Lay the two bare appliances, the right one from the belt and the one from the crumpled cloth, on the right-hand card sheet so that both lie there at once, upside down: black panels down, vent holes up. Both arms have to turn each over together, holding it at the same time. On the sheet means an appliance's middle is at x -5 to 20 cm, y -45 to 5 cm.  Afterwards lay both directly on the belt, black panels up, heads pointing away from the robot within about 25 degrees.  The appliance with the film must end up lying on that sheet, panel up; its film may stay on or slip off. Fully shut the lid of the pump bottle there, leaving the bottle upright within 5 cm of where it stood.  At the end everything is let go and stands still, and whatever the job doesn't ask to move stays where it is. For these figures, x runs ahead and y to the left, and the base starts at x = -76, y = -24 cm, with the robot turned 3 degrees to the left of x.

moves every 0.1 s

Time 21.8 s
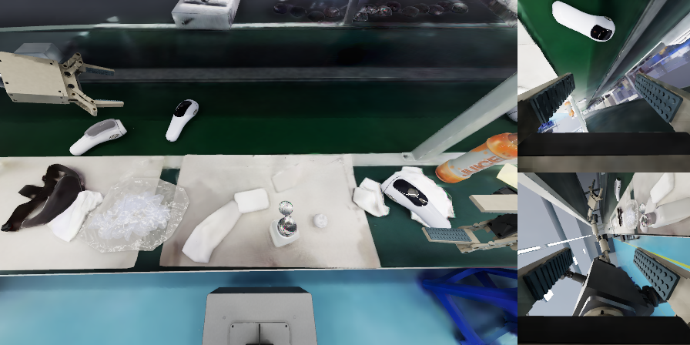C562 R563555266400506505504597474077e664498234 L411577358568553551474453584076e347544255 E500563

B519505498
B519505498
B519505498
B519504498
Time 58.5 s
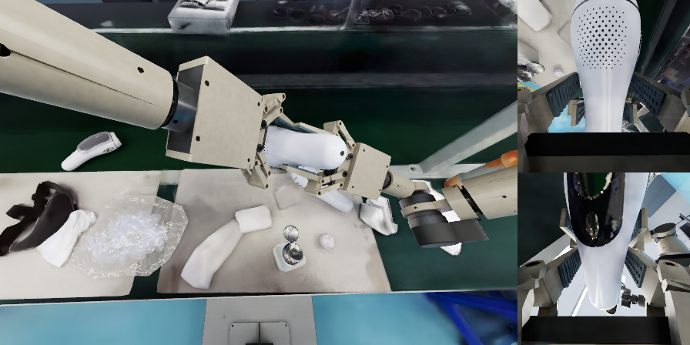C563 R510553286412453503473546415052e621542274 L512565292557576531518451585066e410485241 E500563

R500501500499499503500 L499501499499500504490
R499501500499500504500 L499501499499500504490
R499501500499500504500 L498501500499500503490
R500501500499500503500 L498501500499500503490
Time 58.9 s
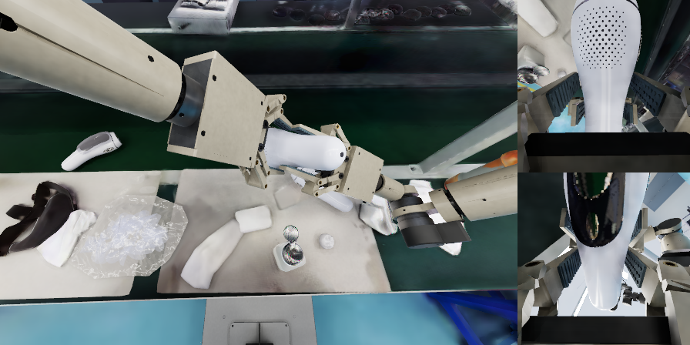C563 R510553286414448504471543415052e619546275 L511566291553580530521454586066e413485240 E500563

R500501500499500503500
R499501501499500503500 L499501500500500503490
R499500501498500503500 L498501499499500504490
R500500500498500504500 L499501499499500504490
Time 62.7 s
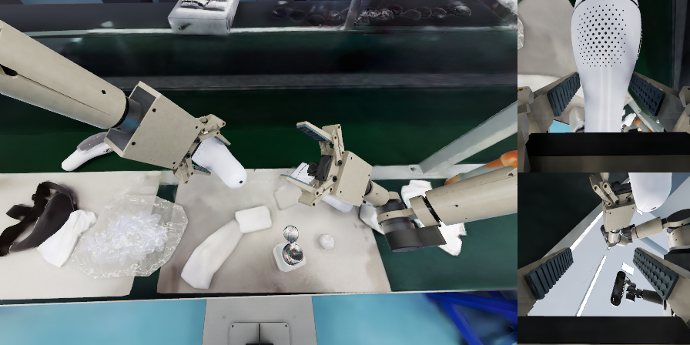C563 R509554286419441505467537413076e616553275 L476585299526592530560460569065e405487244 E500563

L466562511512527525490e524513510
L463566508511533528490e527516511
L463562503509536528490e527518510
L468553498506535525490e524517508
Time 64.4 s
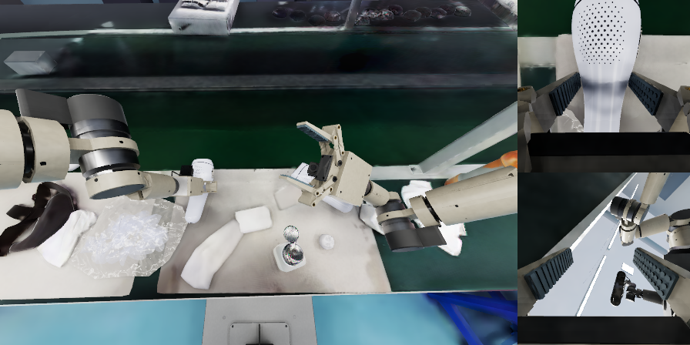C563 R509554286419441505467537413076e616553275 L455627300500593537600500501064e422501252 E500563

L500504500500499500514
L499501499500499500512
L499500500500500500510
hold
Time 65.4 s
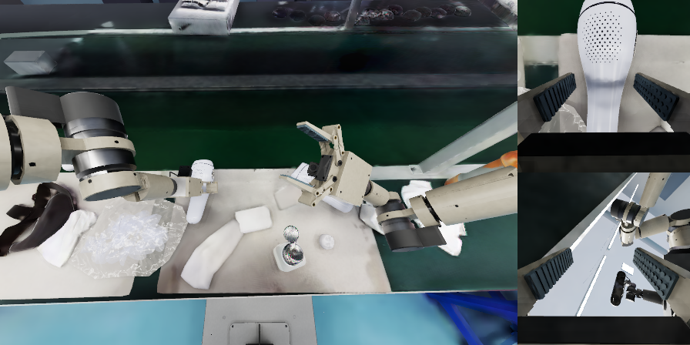C563 R509554286419441505467537413076e616553275 L455624299499593537600500502074e421498251 E500563

L501473490e485483491
L510471507504501494500e483485493
L521471524508501488500
L521472527509501488500
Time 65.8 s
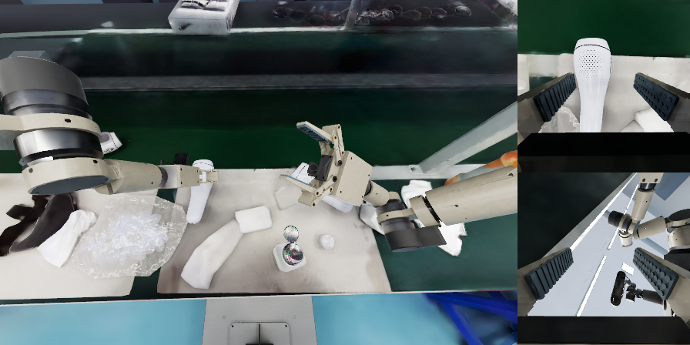C563 R509554286419441505467537413076e616553275 L461612304511589544599488499074e415492248 E500563

L521472527509502488500
L521472527509502488500
L521472527509501488500
L521472527509501488500
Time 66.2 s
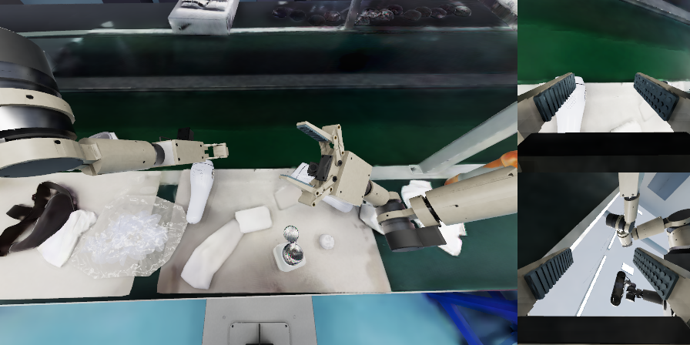C563 R509554286419441505467537413076e616553275 L471599316528578556595470494074e412490246 E500563

L521472527509501488500
L521472527509501488500
L521472527510502488500
L511484514505501493500
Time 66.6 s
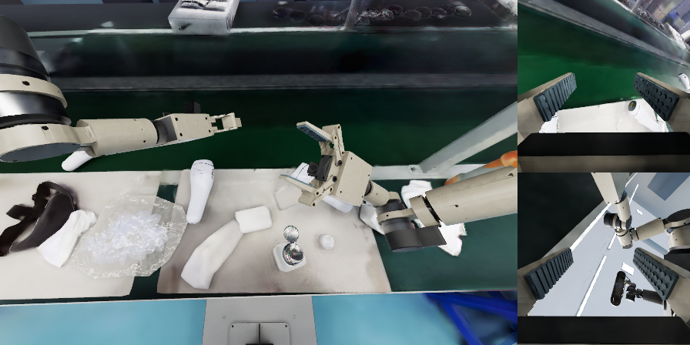C563 R509554286419441505467537413076e616553275 L480588327542564565588455486074e415489245 E500563

L500497502
hold
hold
hold
R499501496503499497500e502495500
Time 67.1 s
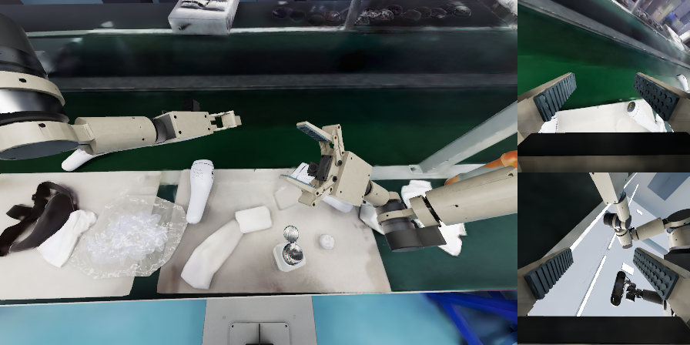C563 R509554286419442504468538413076e616552275 L480587328543563565588455486074e414489245 E500563

R495506487512497491500e506483500
R493514477522495483500e510468499
R497526474531494475500e515453496
R508539480538495470500e519444491
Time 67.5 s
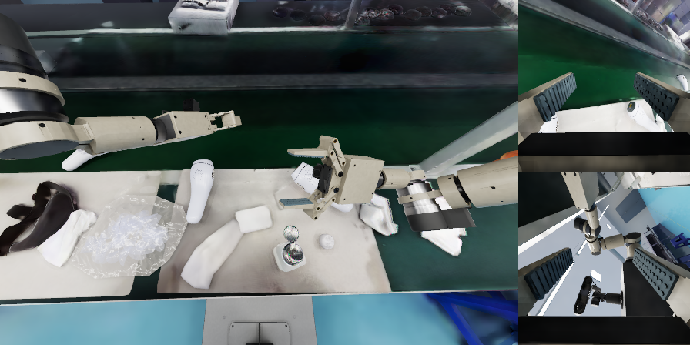C563 R508564276406474480493575434076e621537273 L480587327543563565588455486074e414489245 E500563

R524549493542496467500e521440485
R540553510544497466500e521440478
R552548527543499468500e520445473
R560537538539500471500e518453471
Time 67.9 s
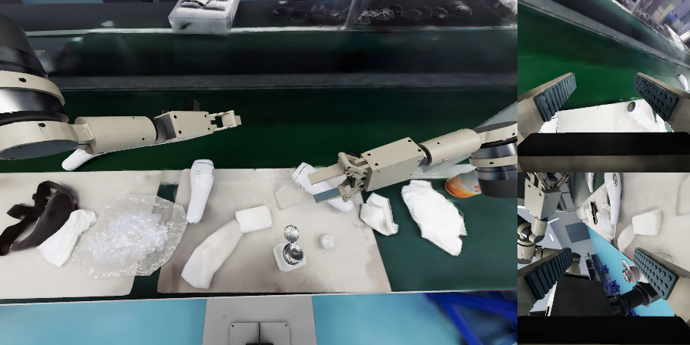C563 R527587282410538481540591494076e630513264 L480587327543563565588455486074e414489245 E500563

R560524541533500475500e516462472
R549511535525500482500e512473477
R529503522515500490500e507484486
R510500508505500496500e502494495
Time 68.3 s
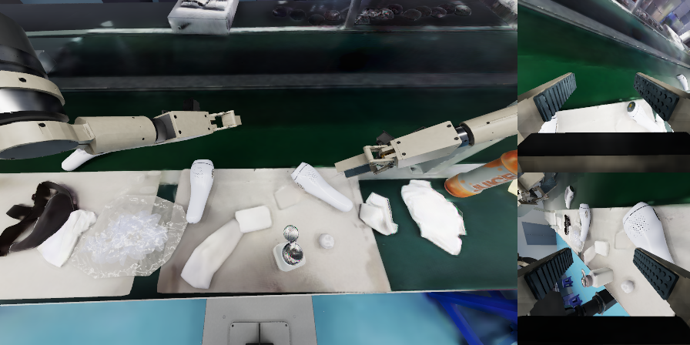C563 R544593295422562497560577521076e634502256 L480587328543563565588455486074e414489245 E500563

R502500501
hold
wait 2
R500509496503497496500e495498501
R501532488510490484500e478491503
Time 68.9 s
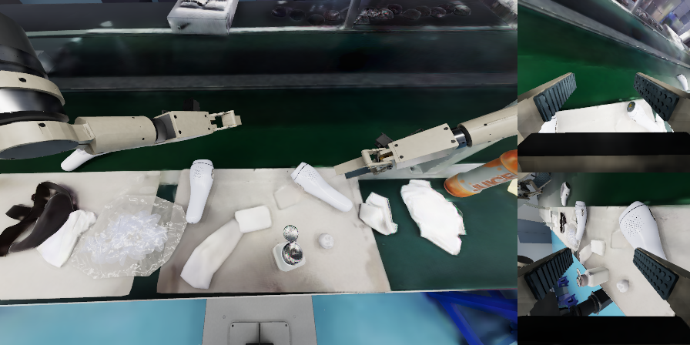C563 R545597294427568497565571528076e631501256 L480587328543563565588455486074e414489245 E500563

R507551484518482472500e458484504
R516553489524475467500e446481501
R521543500526473467500e444482497
R519527508524476474500e451486494
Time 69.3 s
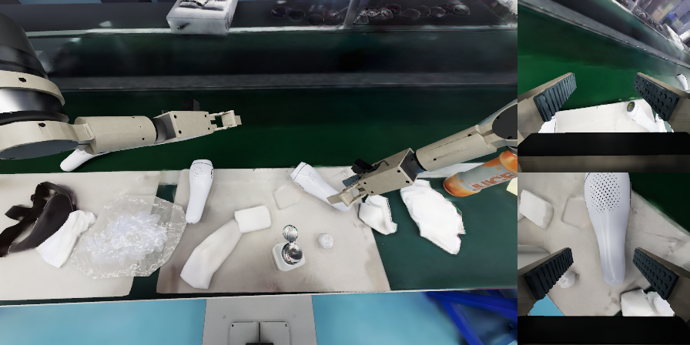C563 R552618292466594509568518571076e611494256 L480587327543563565588455486074e414489245 E500563

R511511508515485485500e470491494
R504503502505495494500e489497497
hold
hold
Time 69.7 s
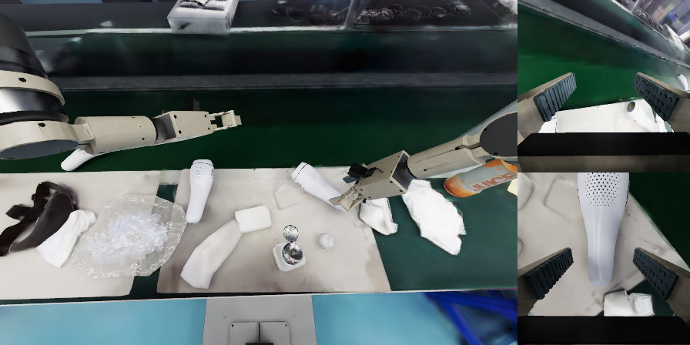C563 R554620293474596514563505577076e604492255 L480587328543563565588455486074e414489245 E500563

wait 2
R498505501
R496511501500501500500
R495513501
R495513501500501501500
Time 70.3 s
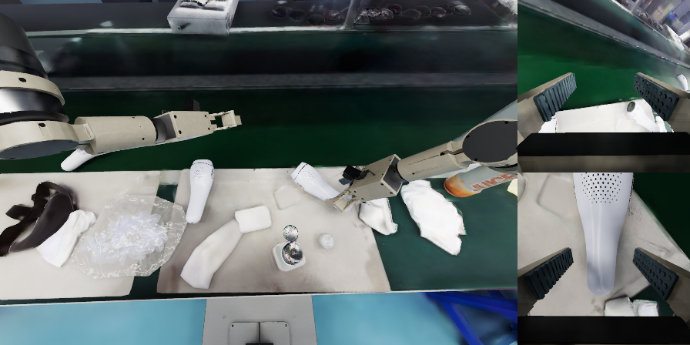C563 R553624294474595515564505577076e603495258 L480587328543563565588455486074e414489245 E500563

R495513501
R496512500500501500500
R497510500
R497507501
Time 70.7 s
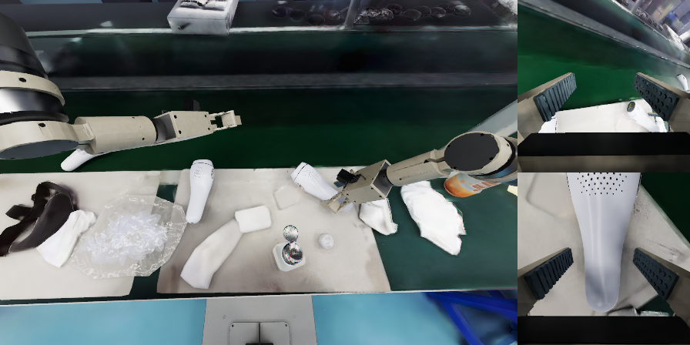C563 R551629294474595515565505576076e602499261 L480587328543563565588455486074e414489245 E500563

R498505501
R499503500500500500460
R500501500500500500460
R500500500500500500460
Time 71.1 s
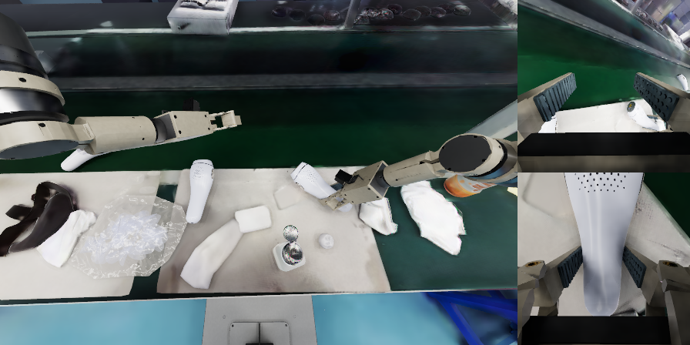C563 R551630294474595515565505576052e602500261 L480587328543563565588455486074e414489245 E500563

R500500500500500500460
R500500500500500500460
R500500500500500500460
R500493500
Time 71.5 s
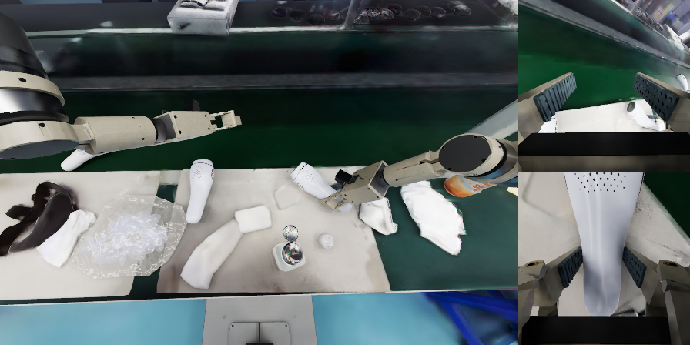C563 R551629294474595515565506576052e602499261 L480587328543563565588455486074e414489245 E500563

R500486500
R500480501
R500476501
R489464498497508501490
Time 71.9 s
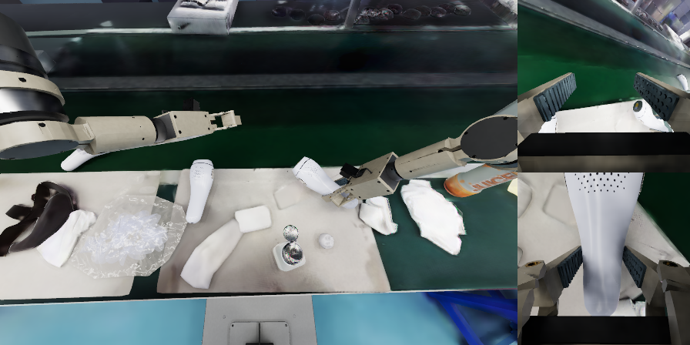C563 R549619294474595514567507574052e600493255 L480587328543563565588455486074e414489245 E500563

R479453495493516503490
R477450496493516503490
R476450496494516503490
R476450496494516503490
